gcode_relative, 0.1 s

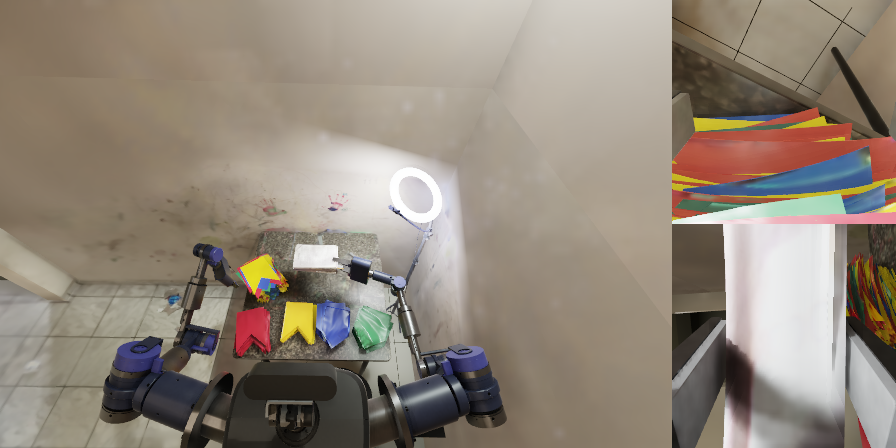R 580 -79 230, 34 94 -4, -6 -2 -100, 41. L 550 430 106, 10 -16 -98, 88 48 1, 82. Camera -96 -66 1356, 63 -1 -78, 1 -100 2

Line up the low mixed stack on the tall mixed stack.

T1 G91 G1 X0.0 Y0.0 Z0.0 A0.0 B0.0 C0.0 S0.0
T2 G91 G1 X0.6 Y-0.5 Z-5.1 A0.0 B0.0 C0.0 S81.5
